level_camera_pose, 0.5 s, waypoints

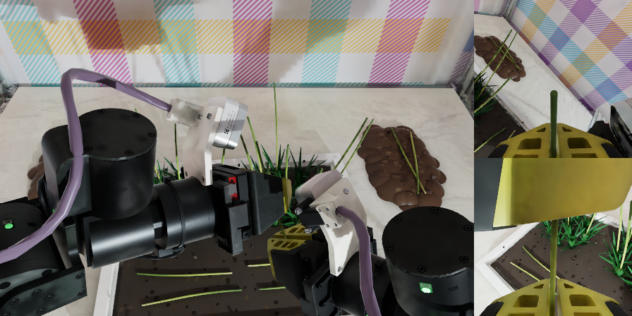R 46 371 214, -67 40 63, 71 11 69, 3. L 45 309 245, 87 24 44, 49 -58 -66, 3. Camera 585, 0 73 68, 100 0 0
R512593304433540563571511569003 L511577311587524544549442434003

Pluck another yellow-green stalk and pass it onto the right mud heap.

R512592304434540563572512568000 L511577311587524544549442434027
